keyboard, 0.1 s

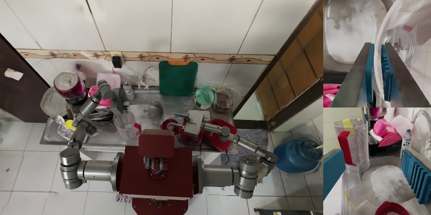R 75 1070 479, -92 21 34, 35 0 94, 59. L -239 1108 554, 25 97 -4, 0 -4 -100, 7. Camera 1508, -1 89 46, 100 1 0

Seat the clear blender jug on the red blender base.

L> d26 r5 w4 x7
